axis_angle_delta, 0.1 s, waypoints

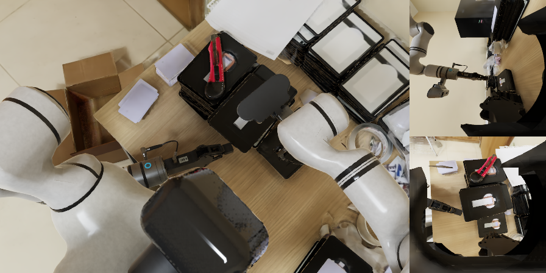R 350 36 135, 20 10 -98, 98 -10 19, 6. L 256 118 122, 90 -43 -1, -1 0 -100, 0. Camera 40 -37 1011, 21 22 -95, 73 -69 0

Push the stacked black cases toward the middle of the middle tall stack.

right position: -1.6 -8.3 -1.5; rotation: -0.05 0.43 -0.90 14.6; gripper: 2.3
left position: 3.0 0.5 -0.1; rotation: 0.14 -0.81 -0.57 0.4
